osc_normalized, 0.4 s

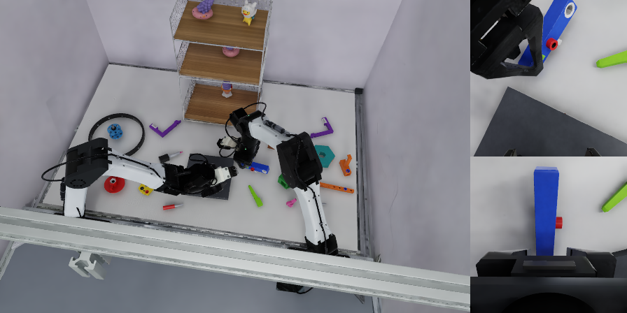R 330 -113 37, 1 9 -100, -97 25 2, 45. L 228 -46 79, 60 -49 -63, -80 -42 -43, 44. Camera -390 -180 1202, 53 7 -84, 15 -99 1

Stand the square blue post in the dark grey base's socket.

[-0.007, 0.007, -0.068, 0.002, -0.001, 0.007, 0.10, 0.000, 0.000, 0.000, 0.000, 0.000, 0.000, 0.09]
